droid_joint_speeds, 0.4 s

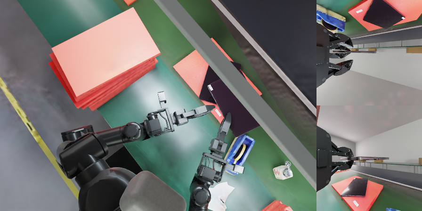R joints -8 -19 41 -109 -106 -13 -7, 531 38 266, 86 52 0, 0 0 -100, 10. L joints 15 21 -16 -124 104 -4 7, 495 104 275, 94 -35 2, -1 1 100, 50. Camera 180 71 1395, 12 16 -98, 79 -61 0

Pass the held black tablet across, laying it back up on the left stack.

[0.00, -0.01, 0.01, 0.00, -0.01, -0.01, 0.00, 1.00, -0.01, 0.00, 0.00, 0.01, 0.00, 0.00, 0.00, 0.46]
